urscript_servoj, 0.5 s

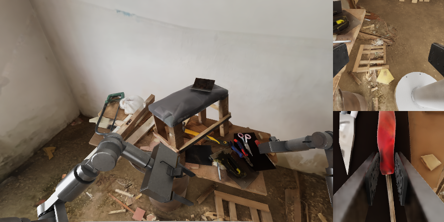R joints 124 -60 -88 -88 32 93 -6, 564 -510 44, 51 4 -86, 6 -100 0, 17. L joints -111 -98 149 -116 -43 84 23, 315 -83 162, -15 -78 -61, -98 20 0, 94. Torso joints 387. Base. Head 0 40. Camera 57 2 732, 77 0 -64, 0 -100 0
servoj([2.1556, -1.0466, -1.5288, -1.5432, 0.5576, 1.6238, -0.1019]) # right
rq_move(210) # right
servoj([-1.9323, -1.7018, 2.5923, -2.0169, -0.7434, 1.4653, 0.4015]) # left
rq_move(0) # left
set_torso([0.387])
set_base([0.000, 0.000, 0.0000])
set_head([0.0002, 0.6984])

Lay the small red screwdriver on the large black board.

servoj([2.1480, -1.0515, -1.5288, -1.5366, 0.5575, 1.6059, -0.1019]) # right
rq_move(255) # right
rq_move(1) # left
set_base([0.000, 0.000, -0.0003])
set_head([-0.0001, 0.6960])
